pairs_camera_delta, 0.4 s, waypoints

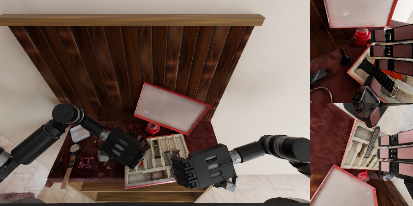R 148 282 610, -33 91 26, -86 -40 32, 48, tips -26 91 161, -29 139 166, -35 162 143, -32 181 117. L -112 235 734, 1 87 48, -97 13 -22, 21, tips -21 -100 154, -30 -129 147, -41 -137 114, -40 -155 88. Base. Camera 741, 0 -69 -73

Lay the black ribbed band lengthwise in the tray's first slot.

R: position x=+0 y=+0 z=+0 grip=-1 thumb thumb_x=+0 thumb_y=+0 thumb_z=+0 index index_x=+0 index_y=+0 index_z=+0 middle middle_x=+0 middle_y=+0 middle_z=+0 | L: position x=+2 y=+6 z=-8 rotation rx=+0.2 ry=-0.1 rz=-0.1 grip=-1 thumb thumb_x=+1 thumb_y=+0 thumb_z=+1 index index_x=+0 index_y=-1 index_z=+1 middle middle_x=+0 middle_y=-1 middle_z=+0 ring ring_x=+0 ring_y=+0 ring_z=+0 | base forward=+0 left=+0 turn_left=+0.0
